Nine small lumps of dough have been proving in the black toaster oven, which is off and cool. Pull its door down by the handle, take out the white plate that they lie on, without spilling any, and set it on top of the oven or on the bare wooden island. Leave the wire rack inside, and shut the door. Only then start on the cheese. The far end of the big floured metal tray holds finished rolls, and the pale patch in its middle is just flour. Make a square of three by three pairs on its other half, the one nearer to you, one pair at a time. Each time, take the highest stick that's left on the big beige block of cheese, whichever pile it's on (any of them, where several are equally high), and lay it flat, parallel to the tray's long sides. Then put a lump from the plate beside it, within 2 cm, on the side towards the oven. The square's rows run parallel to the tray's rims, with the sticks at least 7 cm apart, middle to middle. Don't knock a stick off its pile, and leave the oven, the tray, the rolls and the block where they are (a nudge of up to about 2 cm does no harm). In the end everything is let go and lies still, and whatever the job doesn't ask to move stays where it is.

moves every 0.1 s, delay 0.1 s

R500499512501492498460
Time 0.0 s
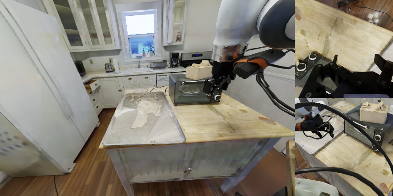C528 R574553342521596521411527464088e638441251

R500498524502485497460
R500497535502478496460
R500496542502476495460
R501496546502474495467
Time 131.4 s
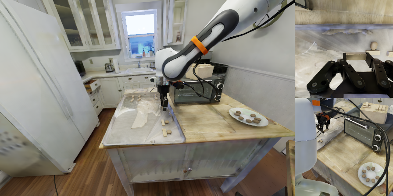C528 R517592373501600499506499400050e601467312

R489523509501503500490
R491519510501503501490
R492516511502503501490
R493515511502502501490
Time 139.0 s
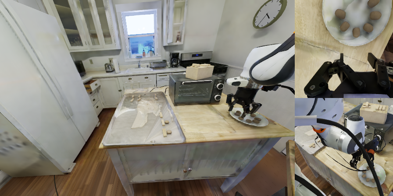C528 R625593354501600499530499405062e635441278

R545498516501494501500
R546499517501494501500
R546500517501494501500
R545501518501495501500
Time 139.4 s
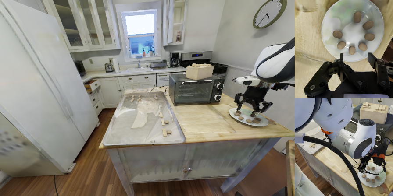C528 R639593355501600499534499406062e638441279

R541501519501495501500
R535502520501496500500
R524502519501496500500
R520503518501497500500
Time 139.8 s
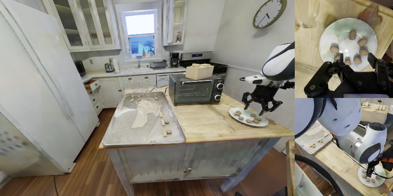C528 R649593356500600500536500407062e640441279

R519503518
R519503517
R519502517
R518502517
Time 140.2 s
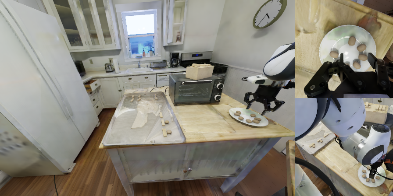C528 R652593357500600500536500407062e641442280

R517502516
R517502516
R517502516
R514502516
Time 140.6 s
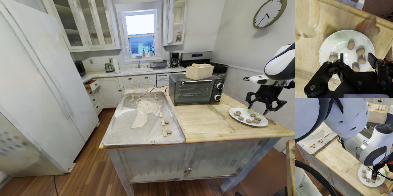C528 R655594358500600500536500407062e641442281

R511502515
R509502514
R508501514
R507501514
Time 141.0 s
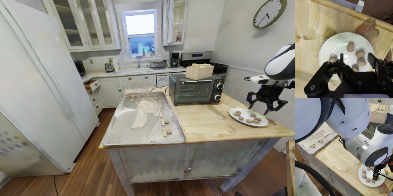C528 R656594358500600500536500407062e642442282

R507501514
R506502512
R504502508
R501502505
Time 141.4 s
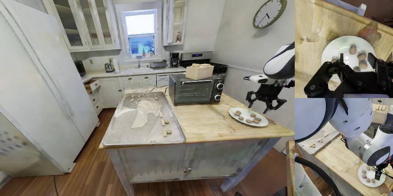C528 R658594361501600501538500407062e642442284

R499501502
R498500500
R497499499
R497498499
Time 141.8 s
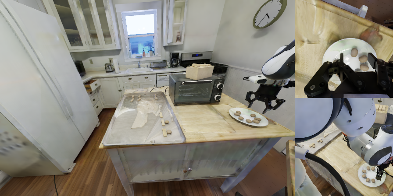C528 R659595362500600500538500407062e642443286

R497498499
R498498499
R498498499
R499498498
R499498498
R499498498
R499504496500493500467
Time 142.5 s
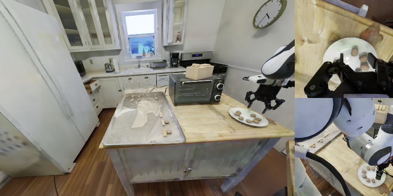C528 R658595362500600500538500407062e642443286

R498511495500485500467
R498511495500487500470
R499515496500492500479
R500517498500496500489
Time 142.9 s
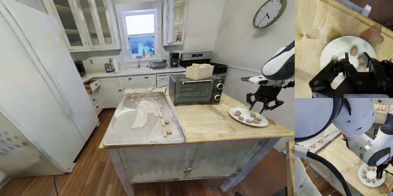C528 R658596361500600500548500412031e642443286

R501518500
R501519500
R501518501
R501518501
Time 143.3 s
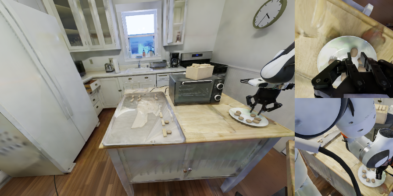C528 R658599360500600500549500413029e643444289

R501517501
R501515502
R501512502
R502509502
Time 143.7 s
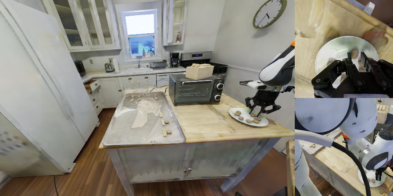C528 R657602360500600500549500413029e643445292

R502507503
R502506503
R502505503
R502504502
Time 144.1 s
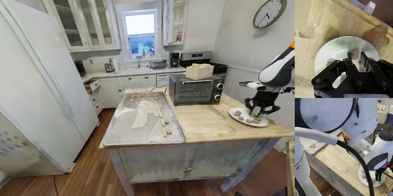C528 R657603360500600500550500413029e643445293

R501503502
hold
hold
hold
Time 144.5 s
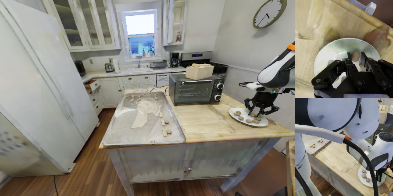C528 R658604361500600500550500413029e643446295

hold
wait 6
R500498499500500500470
R500498499500500500470
R500498499500500500473
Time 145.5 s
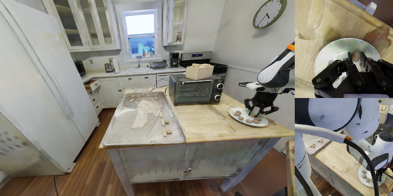C528 R658604361500600500550500413017e643446295

R500498499500500500482
R500498499500500500484
R500499499500500500484
R500499499500500500484
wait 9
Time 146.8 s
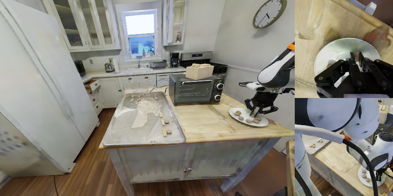C528 R658604360500600500550500413015e643445293

hold
R500485500
R500470500
R494459499
R488452498
R474462495500502499490
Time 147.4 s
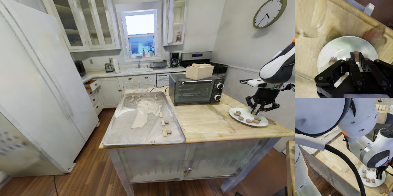C528 R657596361499600500550500413015e642443287

R462474492500504499490
R453487490500505499490
R450495489500506499490
R450498490499506499490
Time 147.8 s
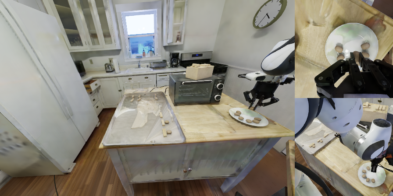C528 R645589359499600501547501412015e639441277

R450499491499507499490
R450499493500507499490
R450498493500507499490
R450498494500507500490
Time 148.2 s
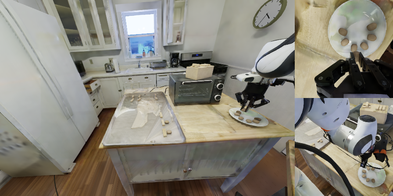C528 R633589357500600500543500410015e637440275

R449498495500507500490
R448498495500508500490
R447498496500508500490
R447498498500508500490
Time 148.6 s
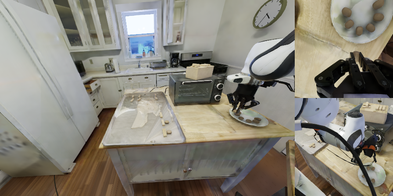C528 R619589354500600500539500408015e634440273

R446498501500508501490
R445498504500507501490
R444499506499507501490
R443501507498508501490
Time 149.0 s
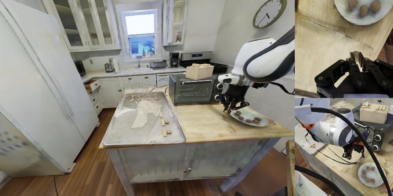C528 R603587353501600502533502406015e631441273

R442504508498508501490
R442505510498507501490
R442506511498507500490
R443507513498507500490
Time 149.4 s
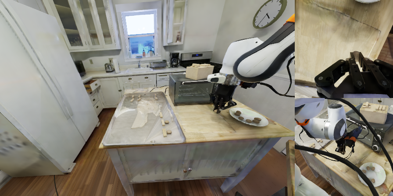C528 R588586354499600502527502404015e629441277

R443507515498507499490
R444508516498506499490
R444508517498506499490
R444509519498506499490
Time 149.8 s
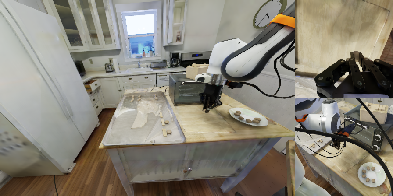C528 R574586357499600501522502402015e626443284

R444509520498507499490
R444510521499507499490
R444510522499507499490
R445511522499506499490
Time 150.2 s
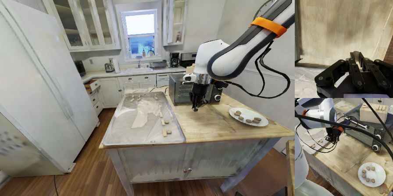C528 R559585361499600501516501401015e622446291

R445511523499506499490
R446512524499507498490
R446513524499507498490
R446513525499507498490
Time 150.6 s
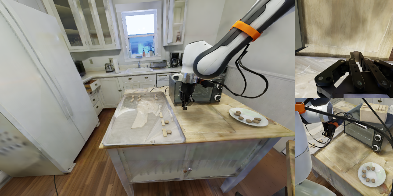C528 R547585365498600501512501401015e617450298

R447514525500507498490
R449519526500507498490
R450523526500506497490
R464523521500505497490
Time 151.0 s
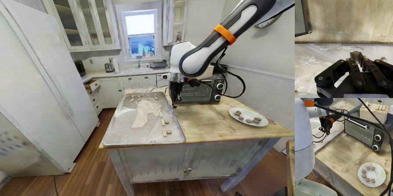C528 R531585370498600500506500400015e611457305

R471532518500503497490
R478537516501503497490
R482539514501502497490
R486532512501502497490
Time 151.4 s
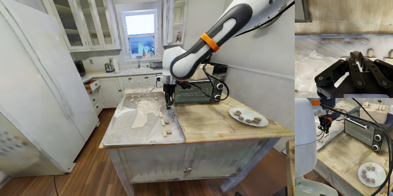C528 R525591373498600499504499400015e606462311

R489531510502502497490
R492528509502502498490
R494528508502502498490
R494527507502501498490
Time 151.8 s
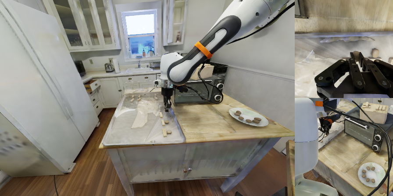C528 R523595373499600498504498400015e604466314

R494526507503501498490
R494526507503501498490
R493525507503501499490
R494525507503502499490
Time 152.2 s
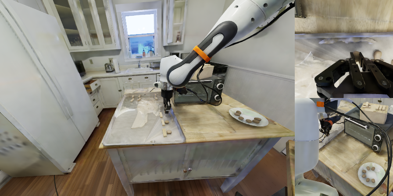C528 R523599374499600497504497400015e603468315

R494522507503502499490
R495520506503502498490
R495517506503501498490
R495516506503501498490
